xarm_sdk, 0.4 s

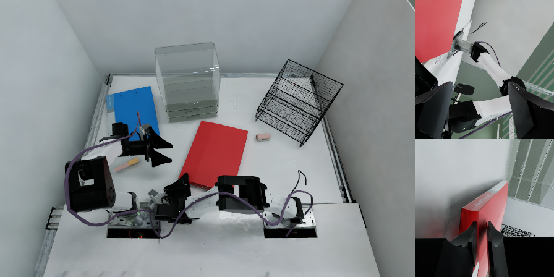R 154 115 37, 91 19 -38, 37 9 93, 10. L 208 167 171, 21 -95 -22, 34 -14 93, 71. Camera -166 17 965, 48 0 -88, 0 -100 0
right.set_servo_cartesian([153.7, 115.0, 36.8, 112.1, 0.7, 101.9])
right.set_gripper_position(94)
left.set_servo_cartesian([208.0, 167.5, 170.7, 103.3, 17.4, 16.4])
left.set_gripper_position(666)

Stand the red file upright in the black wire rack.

right.set_servo_cartesian([125.5, 82.4, 105.5, 107.2, -10.1, 106.7])
right.set_gripper_position(0)
left.set_servo_cartesian([209.3, 160.5, 162.0, 103.3, 17.4, 16.4])
left.set_gripper_position(661)
